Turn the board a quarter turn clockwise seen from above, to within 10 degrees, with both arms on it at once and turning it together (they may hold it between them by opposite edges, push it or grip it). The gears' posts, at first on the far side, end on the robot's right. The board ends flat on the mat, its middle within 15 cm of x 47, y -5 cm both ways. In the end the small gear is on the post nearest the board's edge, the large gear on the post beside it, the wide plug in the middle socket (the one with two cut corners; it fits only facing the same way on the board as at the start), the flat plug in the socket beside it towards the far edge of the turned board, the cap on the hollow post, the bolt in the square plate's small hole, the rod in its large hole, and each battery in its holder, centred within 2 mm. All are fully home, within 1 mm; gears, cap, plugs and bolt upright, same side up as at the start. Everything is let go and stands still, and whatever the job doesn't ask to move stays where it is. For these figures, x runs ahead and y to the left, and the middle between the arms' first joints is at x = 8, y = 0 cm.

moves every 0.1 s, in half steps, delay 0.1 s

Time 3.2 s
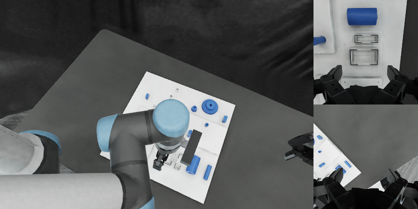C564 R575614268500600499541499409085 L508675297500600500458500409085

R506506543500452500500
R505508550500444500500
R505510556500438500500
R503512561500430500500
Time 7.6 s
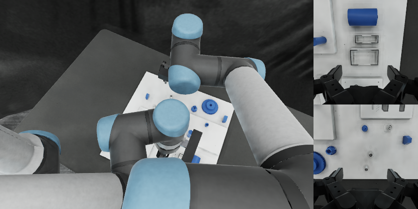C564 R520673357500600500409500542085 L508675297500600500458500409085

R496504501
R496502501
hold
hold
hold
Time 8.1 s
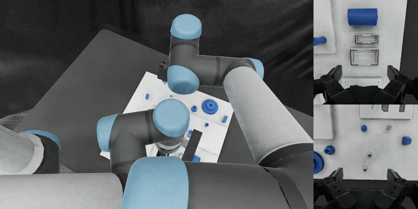C564 R519674357500600500409500542085 L508675297500600500458500409085

hold
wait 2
R504508505500500500460 L504510499
R506516509500500500460 L506518498
R507522512500500500460 L509524496
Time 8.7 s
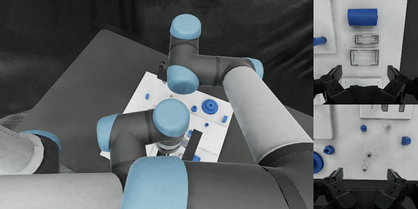C564 R519674357500600500409500541085 L508675297500600500458500409085

R510524513 L509530496
R510524513500500500460 L511530496
R512522513500500500472 L509530494
R511522511500500500485 L509528494
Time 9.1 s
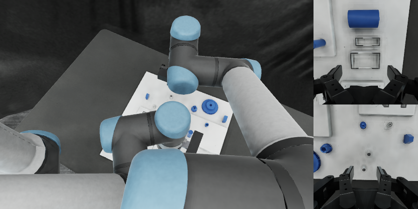C564 R520677359500600500409500541045 L510678297500600500458500409085

R511520511500500500485 L509526494
R510516509500500500495 L507522495
R509516507 L505522496
R508514503 L500520496
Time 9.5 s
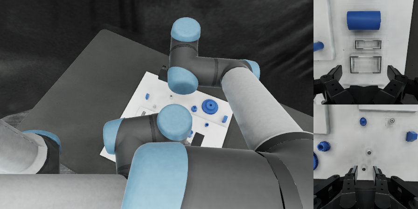C564 R520679360500600500409500541030 L511680296500600500458500409085

R507514501 L499520496
R507514501 L499518496
R506514500 L499518496
R506514500 L499516498
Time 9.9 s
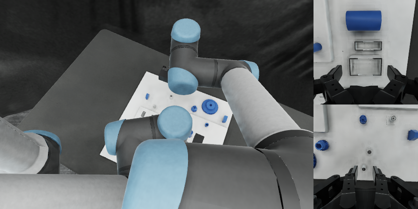C564 R520681360500600500409500541030 L511682296500600500458500409085

R506514498 L499516498
R506514498 L499514498
R507512497 L499514496
R507512495 L497514497
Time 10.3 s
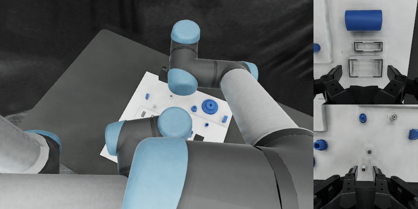C564 R520682361500600500409500541030 L511683296500600500458500409085

R507512495 L497512497
R505512496 L497512497
R505512496 L499512498
R506512498 L499512498
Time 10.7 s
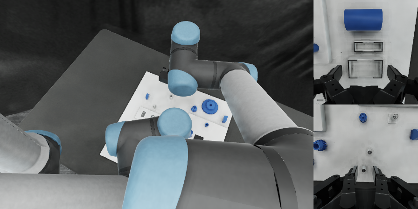C564 R521683361500600500409500541030 L511684296500600500458500409085

R506512498 L499512498
R505512496 L499512498
R505512496 L497512497
R505510496 L497510497
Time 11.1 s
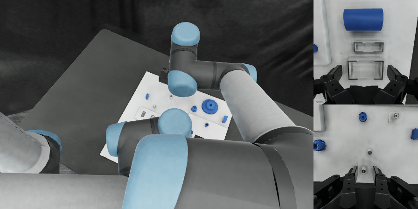C564 R521684361500600500409500541030 L511685296500600500458500409085

R505508496 L497510497
R505506496 L499508498
R505504496 L499506498
R505504496 L499506498
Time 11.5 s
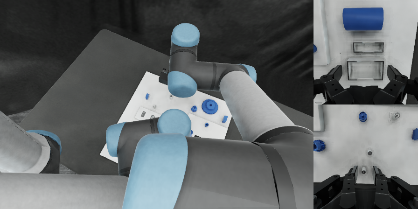C564 R521685360500600500409500541030 L511686296500600500458500409085

R504502499 L499504498
L499504498
hold
hold
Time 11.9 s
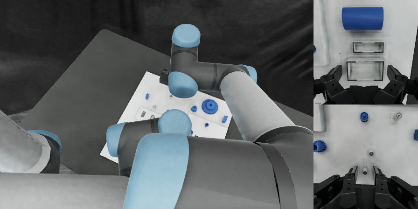C564 R521685360500600500409500541030 L511686296500600500458500409085

hold
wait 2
R500498500500500500470 L500498500500498500460
R500498500500500500470 L500498500500498500460
R500498500500500500470 L500498500500498500460
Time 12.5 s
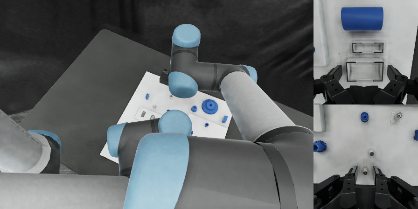C564 R521685360500600500409500541030 L511687296500600500459500409085

hold
R501498502500500500482 L500498500499500498460
R501498502500500500493 L497496499499500498460
R501498502500500500492 L499496498499500498460
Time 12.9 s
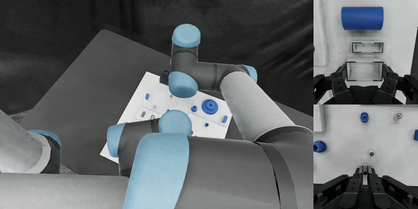C564 R521685360500600499409500541008 L511687296500600500459500409063

R501498502500500500492 L499496498500500500460
hold
hold
hold
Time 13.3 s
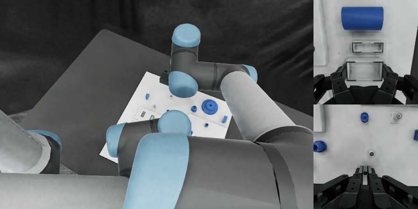C564 R521685360500600499409500541008 L510686296500600500459500409063

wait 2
L500496500
L500496500
L500496500
R501494504 L502492499
R501490504 L502488499
R503486503502502499492 L500484500
R507484501 L500482500499502498490
R515482500502510499492 L498482501499508498490
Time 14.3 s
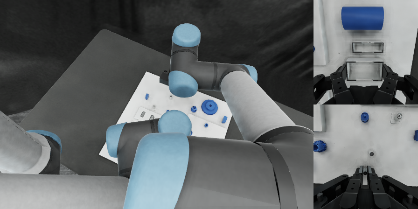C564 R521685360499600499409500541008 L510686296499600500459500409063

R525482497502516499492 L494482500499514498490
R534484493502522499492 L491484499499520498490
R541488490502526499492 L487488501499524498490
R544490487502528499492 L485490500499528498490
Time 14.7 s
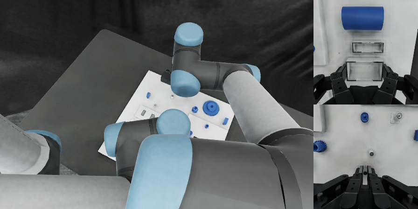C564 R524683359500600499412500547008 L509684296499600500453499412063

R548492485502530499492 L483492500499530498490
R547492483502530499492 L484494502499530498490
R548492481504530499492 L484494502499530496490
R548492481504532499492 L484494502499530496490
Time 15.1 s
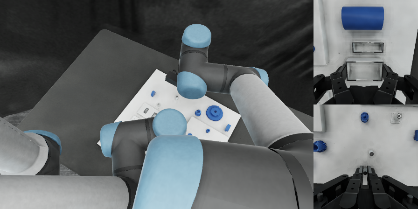C564 R529683357499600498418500557008 L506684296499600500443499418063

R548492479504532499492 L483494505499530496490
R545492478502532499492 L483494505499532498490
R545492478502532499492 L483494507499532498490
R544492476502530499492 L483496507499532498490
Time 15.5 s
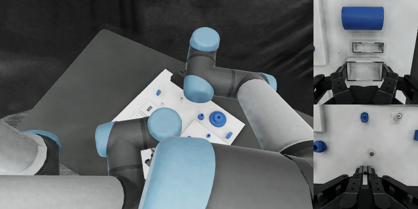C564 R534683354500600499426501567008 L504684296499600500433499426063

R536492481502524499492 L489496504501524497490
R533492480502524499492 L490496506501524497490
R533492480504524499492 L490496506501524497490
R536492477504526499492 L488496509499526498490
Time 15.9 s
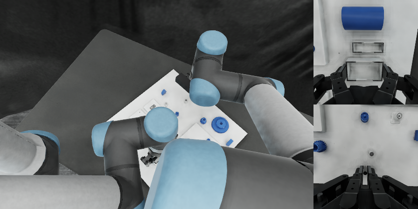C564 R538683351499600498434501575008 L502684297499600500425499434063

R539492474504528499492 L487494510499528498490
R531492481504522499492 L490494508499522498490
R530492479502524499492 L490494508499522498490
R532492477502524499492 L490496508499524498490
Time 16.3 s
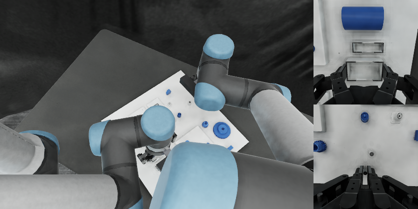C564 R542683348500600499441501581008 L501684298499600500419499441063

R534494471502526499492 L489496511499526498490
R535494469502528499492 L489496511499528498490
R529494475502524499492 L490496508499522498490
R528492474502524499492 L491496510499524498490
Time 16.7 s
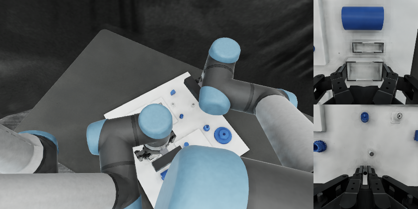C564 R546683344499600499451501587008 L499684299499600500413499451063

R528492474502524499492 L491496510499524498490
R529492469504526499492 L490496513499526498490
R532492466504528499492 L490496513499528498490
R525492475504524499492 L494496511499522498490
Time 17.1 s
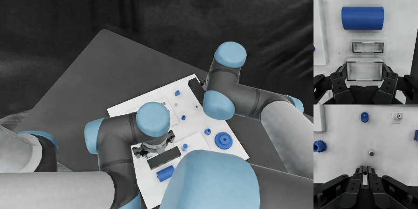C564 R549683341499600499460501591008 L498684300499600500409499460063

R526494473502524499492 L494496511499524498490
R525494471502524499492 L494496513499524498490
R525494466502526499492 L493496514499526498490
R526492464502528499492 L493496516499528498490
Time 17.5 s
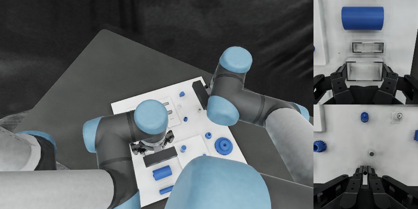C564 R551683337499600499468501595008 L497684301499600500405499468063

R523492471504524499492 L494496513499522498490
R522492470504524499492 L494496513499524498490
R522492468504524499492 L497496514499524498490
R523494465502526499492 L496496517499526498490
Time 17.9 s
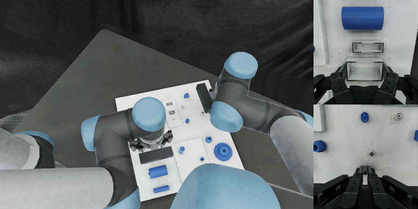C564 R554683333499600499479501598008 L495684303499600500402499479063

R524494462502530499492 L497496519499528498490
R520494470502524499492 L499498513499522498490
R520494468502524499492 L500498515499522498490
R519494467504524499492 L500498515499524498490
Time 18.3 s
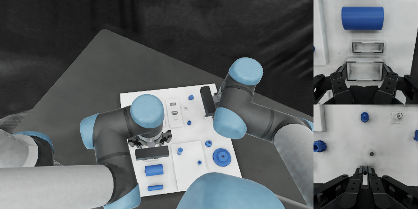C564 R556683328499600499489501599008 L495684305499600500401499489063

R520494464503528497492 L500498517499526498490
R520494460503530497492 L501496519500528500490
R522494457501530497492 L502496521500530500490
R521494455502532499492 L502496521500530500490
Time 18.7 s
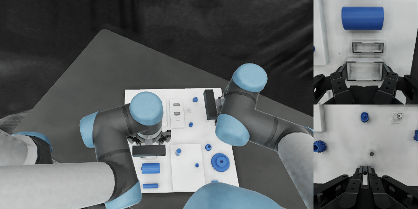C564 R557683324499600499499501600008 L494684306500600500400500498063

R518494454502532499492 L503498523499532498490
R516494455502532499492 L503498523499532498490
R514494454502532499492 L503498523499532498490
R514494454503530497492 L504498522499530498490
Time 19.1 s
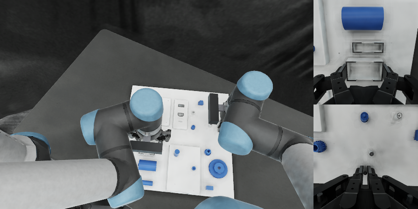C564 R559683318499600499511501599008 L494684309500600500401500511063

R513494456503530497492 L504498522500530500490
R512494459503528497492 L506498521500528500490
R510494466502524499492 L506498519500524500490
R509494468502522499492 L505498517500522500490
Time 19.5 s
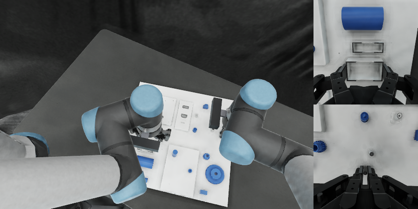C564 R560683312499600499525501597008 L495684311500600500403500525063

R506494472502520499492 L506498515500520500490
R504494473502520499492 L504498516500518500490
R505494474502518499492 L506498515500518500490
R504494477502518499492 L505498513500516500490
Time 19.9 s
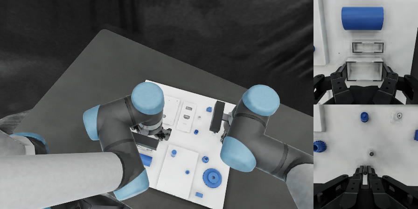C564 R560683309499600499532502595008 L495684313500600500405500532063

R503494481504514499492 L505498513500514500490
R503494481503514497492 L503498512500512500490
R502496484503512497492 L503498512500512500490
R503496486501512497492 L503500512500512500490
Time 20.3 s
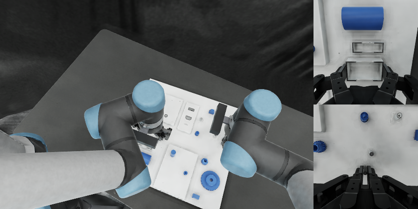C564 R560683306499600499538501592008 L496684314499600500407500538063

R503496486502510499492 L504500509500510500490
R504496488502510499492 L504500509500510500490
R503494490502508499492 L503498507500508500490
R503496492502506499492 L503500507500506500490
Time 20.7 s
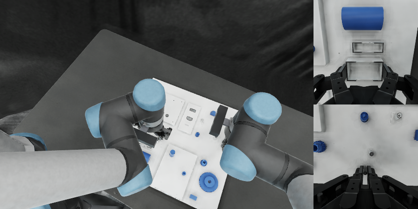C564 R560683304499600499542501591008 L496684315499600500409500542063

R502498495 L502502506
R503500497502504499492 L502504506500504500490
L502504506
R504500499 L502504506
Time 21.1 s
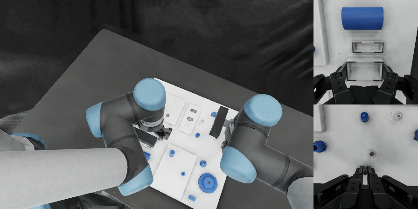C564 R560683303499600499543501590008 L496684315499600500410500543063

R502502499 L501506504
R503504501 L500506504
R503504501 L500508504
R501506502 L499508503
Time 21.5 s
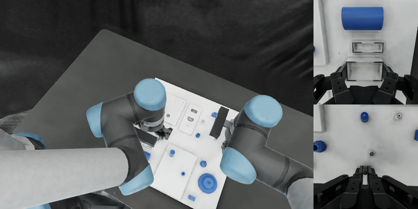C564 R560684303499600499544501590008 L496685315500600500410500544063

R500506500 L499508503
R500506500 L499508503
R500506500 L499510503
R500508500 L498510501
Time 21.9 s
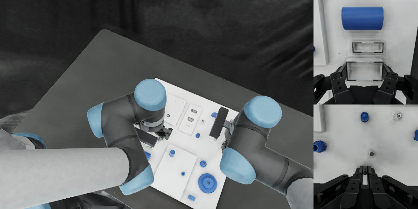C564 R561684303499600499544501590008 L496685315500600500410500544063

R500506500 L498508501
R500504500 L496506501
L496504501
L498502501
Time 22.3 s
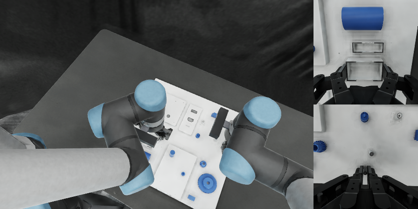C564 R561685303499600499544501590008 L496686315500600500410500544063

L498502501
hold
hold
R500500500502502499540 L498500501500500500522
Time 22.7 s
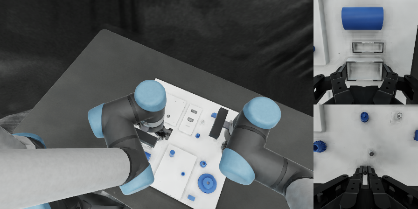C564 R561685303499600500544501590008 L496686316500600500410500544063

R500500500500502500540 L498500501500500500522
R500500500500500500540 L498500501500500500522
R500500500500500500540 L498500501500500500522
R500500500500500500530 L498500501500500500521
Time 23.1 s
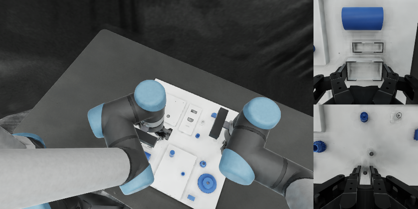C564 R561685303500600500544500590032 L496686316500600500410500544079

R500500500500500500516 L498500501500500500506
hold
hold
hold
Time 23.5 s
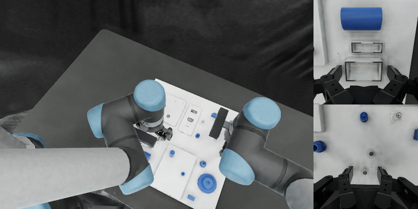C564 R560685303500600500544500590048 L496686316499600500410500544085

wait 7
R500488500 L502486499
R500476500 L502474499
R500444500 L503444501
R501414502 L503416501
R501424502 L504424500
R501440502 L504440500
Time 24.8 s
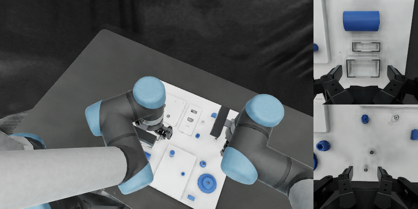C564 R560679303499600499544501590048 L496680316499600500410499544085

R501462502 L504462500
R501478502 L504478500
R501488502 L505488502
R501492502 L505492502
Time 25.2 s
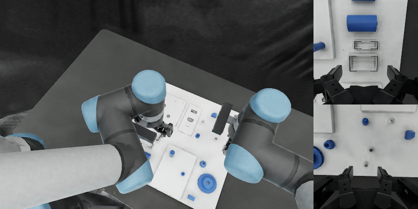C564 R560675303499600499544501590048 L496676316499600500410499544085

R501494502 L504498500
R501496502
hold
hold
